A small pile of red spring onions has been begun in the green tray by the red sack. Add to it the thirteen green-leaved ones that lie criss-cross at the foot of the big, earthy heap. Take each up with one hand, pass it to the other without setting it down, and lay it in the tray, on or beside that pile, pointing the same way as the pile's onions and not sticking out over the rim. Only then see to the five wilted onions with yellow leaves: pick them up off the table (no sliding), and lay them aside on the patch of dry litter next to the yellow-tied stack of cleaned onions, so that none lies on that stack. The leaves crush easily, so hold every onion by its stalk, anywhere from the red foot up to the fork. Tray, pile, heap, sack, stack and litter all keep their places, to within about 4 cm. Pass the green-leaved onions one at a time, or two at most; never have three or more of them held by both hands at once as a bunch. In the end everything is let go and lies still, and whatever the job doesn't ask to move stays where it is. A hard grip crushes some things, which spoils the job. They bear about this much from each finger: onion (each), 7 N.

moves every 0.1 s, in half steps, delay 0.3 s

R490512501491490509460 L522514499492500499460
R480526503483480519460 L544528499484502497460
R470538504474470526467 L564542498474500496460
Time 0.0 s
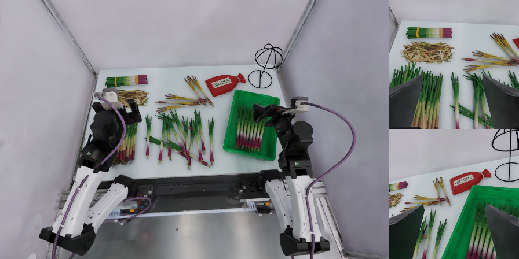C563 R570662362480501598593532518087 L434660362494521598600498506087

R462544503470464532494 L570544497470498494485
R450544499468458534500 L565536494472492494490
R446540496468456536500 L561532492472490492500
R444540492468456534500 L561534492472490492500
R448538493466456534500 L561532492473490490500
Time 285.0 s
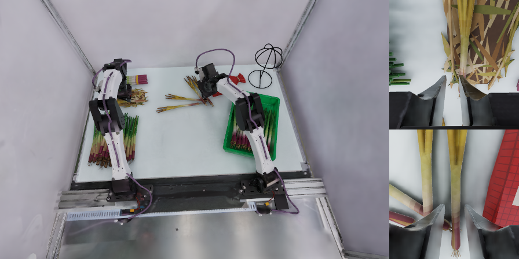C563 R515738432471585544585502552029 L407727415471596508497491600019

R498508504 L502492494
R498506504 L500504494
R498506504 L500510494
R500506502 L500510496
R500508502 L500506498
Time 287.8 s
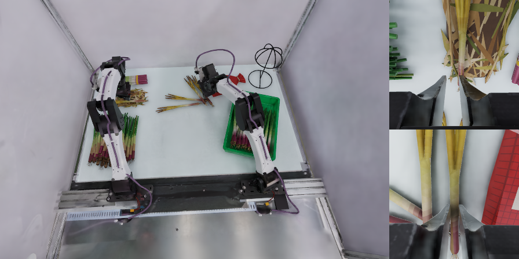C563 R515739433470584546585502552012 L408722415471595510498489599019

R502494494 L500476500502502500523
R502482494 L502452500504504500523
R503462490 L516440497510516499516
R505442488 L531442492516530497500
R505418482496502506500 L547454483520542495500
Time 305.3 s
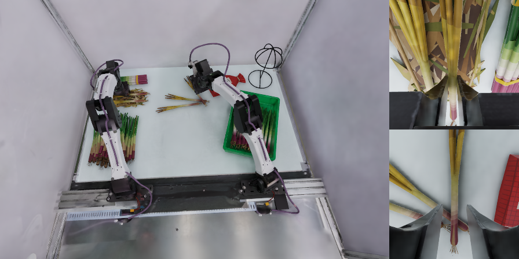C563 R505726432467578553586502551035 L403736429484595526499473596012

R500492502 L504494500
R500492502 L504494500
R498492502 L504494500
R498492500 L504494500
R498492500 L504494502
R500494502 L504494502
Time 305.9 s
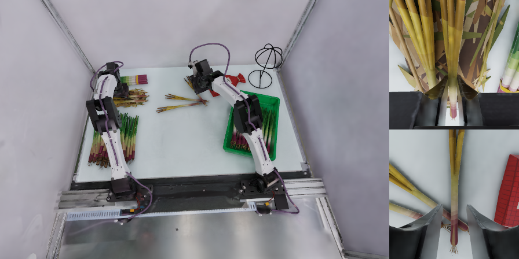C563 R505726432467578553586502551035 L401737428482595524498475597012

R500496500 L504494502
L504494504
L502494504
L502494504
L502494504
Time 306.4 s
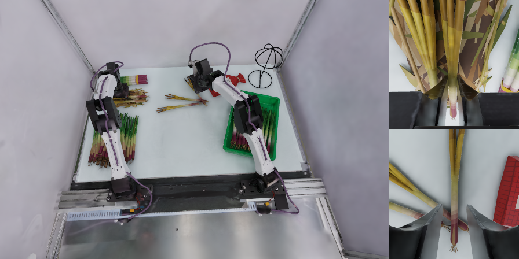C563 R505725432467578553586502551035 L401737428482596524498476597012

L502496502
L502496502
hold
R502512494496500498492 L502498500502500500508
R507520488490502495492 L502498500502500500508
R507538486490504495494 L500486496502500500507
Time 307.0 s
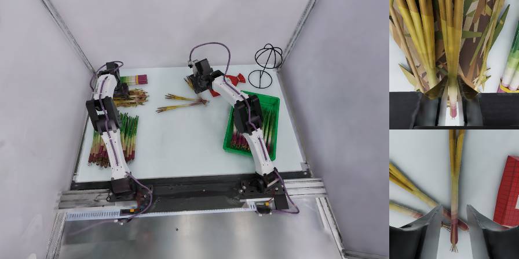C563 R505725432467578553586502551035 L401737428482595524498475597012

R507556486488504493500 L501476492
R507564488490504493500 L501456484
R507570488490502493500 L501440480
R507570490490502493500 L501436478
R505560492492500493500 L501436478
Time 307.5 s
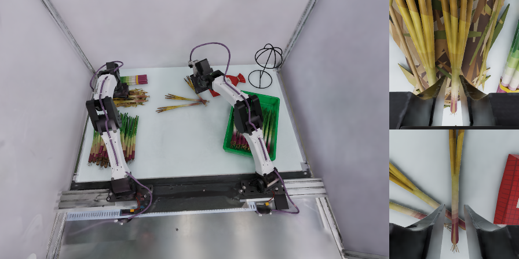C563 R505725432467578553587503550027 L401737428482595524498475597019

R504554496494500496500 L501444478
R504556494494500494500 L501452480
R505558492492500493500 L501456480
R505554492492500493500 L499458482
R505552492492500493500 L499456486
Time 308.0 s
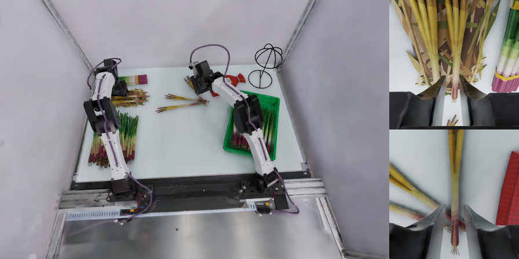C563 R505728432467579552587503550027 L402729426482595525498474597019

R505552492492500493500 L499458490
R507556492492500493500 L497464492
R507560492492500493500 L496466496
R507562490492500493500 L496466498
R507564490492500493500 L496468498
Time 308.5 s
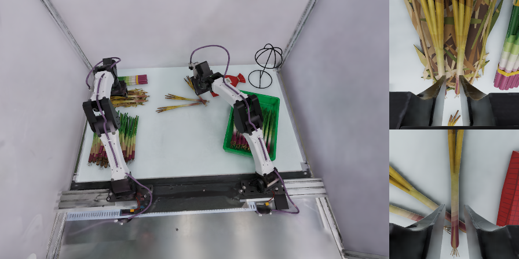C563 R505729432467578553587503550027 L402727424483596523498476597019

R507560490492500493500 L496468498
R505552492492500493500 L496470500
R504548494492500493500 L496478500
R504548494492500493500 L496494500
R505548492492500493500 L496506500
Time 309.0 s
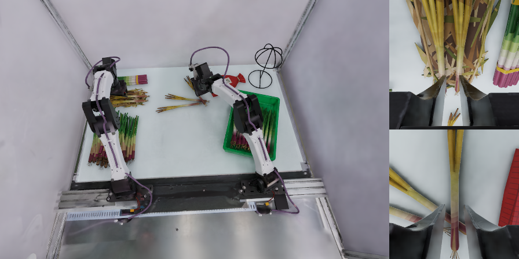C563 R505731431467579552587503550027 L402725423483596524498475597019

R504548494492500493500 L498510498
R504544494492500493500 L500510500
R504536494494500496500 L500510500
R502518496 L500508500
L500510500
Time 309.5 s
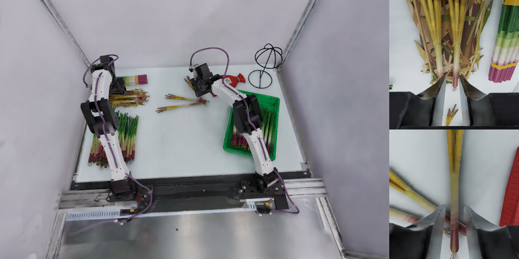C563 R506733431468580552587503549027 L402722423482595526497473596019

R500490500 L500508500
R500492500 L500508500
R498492500 L502508500
R500492500 L500508500
R498492500 L500508500
R498492500 L500508500
R500492500 L502508500
R500492500 L500508500
R500492500 L500508500
R500492498 L500508500
R500492498 L500508500
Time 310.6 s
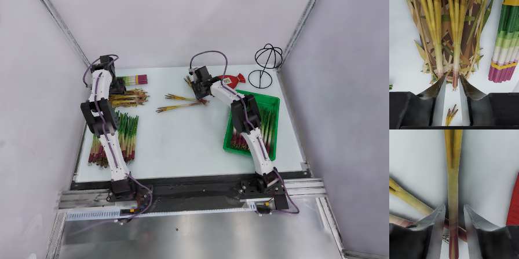C563 R506738431470581550587502549027 L402722423482595526497473596019

R500492498 L500506500
R500490498 L500506500
R500490498 L500506500
R500490498
R500492498
